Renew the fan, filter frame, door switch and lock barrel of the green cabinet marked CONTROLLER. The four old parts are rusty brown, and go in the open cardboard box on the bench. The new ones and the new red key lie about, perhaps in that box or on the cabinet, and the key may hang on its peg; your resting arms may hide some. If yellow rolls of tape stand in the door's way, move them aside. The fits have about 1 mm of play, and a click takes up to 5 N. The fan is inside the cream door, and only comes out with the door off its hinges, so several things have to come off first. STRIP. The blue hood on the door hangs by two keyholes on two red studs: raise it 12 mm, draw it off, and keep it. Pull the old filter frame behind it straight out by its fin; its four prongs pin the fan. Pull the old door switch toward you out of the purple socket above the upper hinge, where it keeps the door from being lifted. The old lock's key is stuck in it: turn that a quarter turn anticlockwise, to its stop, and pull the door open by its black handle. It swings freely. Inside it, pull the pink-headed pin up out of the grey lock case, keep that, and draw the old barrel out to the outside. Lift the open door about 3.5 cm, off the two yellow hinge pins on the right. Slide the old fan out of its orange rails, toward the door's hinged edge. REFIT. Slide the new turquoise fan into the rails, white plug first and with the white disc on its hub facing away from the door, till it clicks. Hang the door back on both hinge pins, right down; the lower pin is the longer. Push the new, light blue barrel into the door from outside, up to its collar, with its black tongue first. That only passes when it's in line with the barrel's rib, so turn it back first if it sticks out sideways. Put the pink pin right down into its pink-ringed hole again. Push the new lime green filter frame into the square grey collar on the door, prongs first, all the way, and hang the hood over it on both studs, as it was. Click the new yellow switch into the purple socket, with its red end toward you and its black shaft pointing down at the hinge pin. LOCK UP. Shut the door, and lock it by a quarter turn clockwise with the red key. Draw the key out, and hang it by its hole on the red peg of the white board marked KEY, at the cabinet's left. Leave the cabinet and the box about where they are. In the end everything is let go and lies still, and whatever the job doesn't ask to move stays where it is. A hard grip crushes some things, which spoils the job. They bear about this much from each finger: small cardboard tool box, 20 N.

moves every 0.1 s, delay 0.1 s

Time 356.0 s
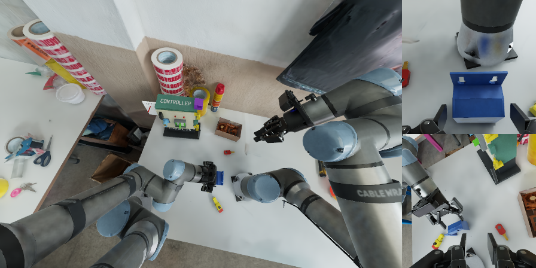C567 R561612292446584488540537584032 L533678254566575493490500400087

L509510499
L508509499
L506507499
L505505499
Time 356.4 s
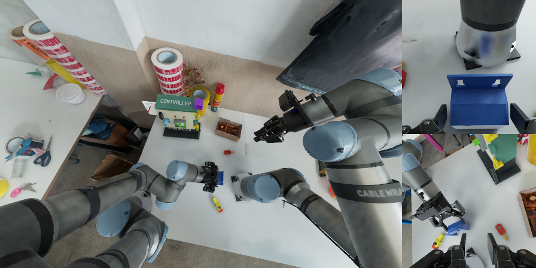C567 R561612292446584488540537584032 L535681254566575493490500400087

L503503499
L502501500500500499460
L501500500500500499460
L500500500500500499460
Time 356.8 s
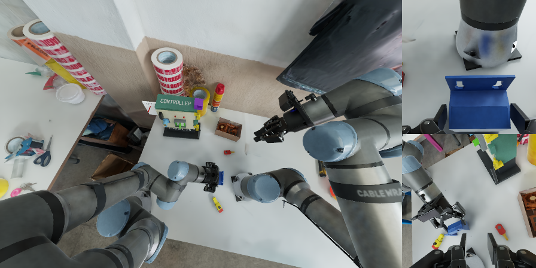C567 R561612292446584488540537584032 L536681253566575494490500400087

hold
L500500500500500500460
L500500499500500500460
L500501499500500500460
